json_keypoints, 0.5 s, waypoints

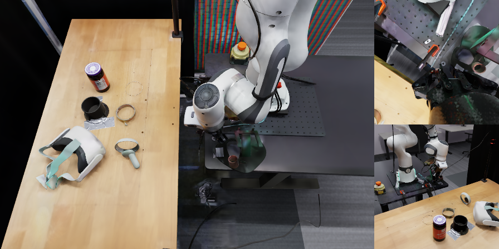R 159 202 42, -15 -13 -98, -64 77 0, 30. Camera 237 600 904, 3 -45 -89, -100 -6 -1
{"arm": {"points": [176.9, 218.0, 159.6, 174.9, 182.9, 42.1, 142.8, 221.6, 41.9]}}

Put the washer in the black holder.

{"arm": {"points": [172.8, 212.1, 120.4, 169.8, 176.9, 3.0, 138.0, 215.4, 2.9]}}
